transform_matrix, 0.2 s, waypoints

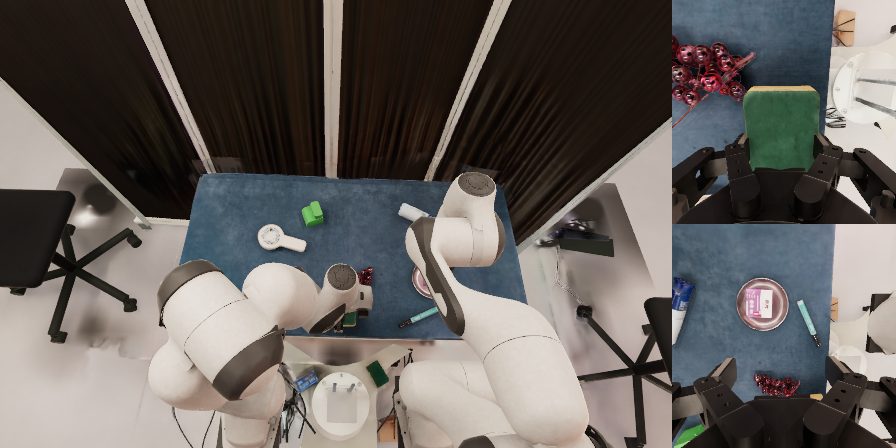R 328 -252 298, -2 -3 -100, -100 0 2, 85. L 232 7 53, 0 0 -100, -100 1 0, 56. Camera -82 26 1231, 47 0 -88, 2 -100 1
right matrix: 0.003 -1.000 -0.021 0.328 -1.000 -0.003 -0.027 -0.252 0.027 0.021 -0.999 0.298; gripper: 0.085
left matrix: -0.007 -1.000 -0.001 0.232 -1.000 0.007 0.005 0.007 -0.005 0.001 -1.000 0.053; gripper: 0.056

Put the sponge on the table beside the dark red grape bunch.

left matrix: -0.005 -1.000 0.002 0.233 -1.000 0.005 0.002 0.007 -0.002 -0.002 -1.000 0.037; gripper: 0.017
